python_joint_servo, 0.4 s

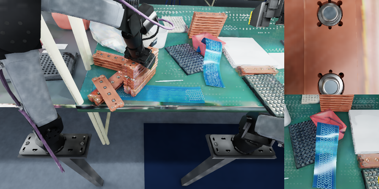R joints -18 52 65 -47 -14 -9, 274 -356 324, 84 -2 -54, -2 -100 0, 93. L joints -43 103 76 -38 -5 -9, 320 28 115, 37 -22 -90, -55 -83 -2, 60. Camera -178 43 498, 64 -3 -77, -1 -100 3
right.servo_j([-0.309, 0.902, 1.133, -0.824, -0.246, -0.161])
right.gripper.move(0.093)
left.servo_j([-0.758, 1.795, 1.327, -0.662, -0.092, -0.150])
left.gripper.move(0.060)

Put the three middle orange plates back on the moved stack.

left.servo_j([-0.725, 1.734, 1.497, -0.774, -0.176, -0.356])
left.gripper.move(0.019)
